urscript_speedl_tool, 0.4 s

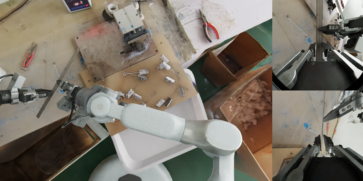R -305 839 143, -69 62 38, -54 -79 29, 13. L -341 834 102, 71 68 18, 69 -62 -38, 23. Camera 918, 0 99 13, 100 0 0

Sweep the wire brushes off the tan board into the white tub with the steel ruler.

speedl(in_tool([0.001, 0.002, 0.000, 0.00, 0.00, 0.00]), a=5) # right
rq_move(255) # right
speedl(in_tool([0.000, 0.001, 0.000, 0.00, 0.00, 0.00]), a=5) # left
rq_move(137) # left
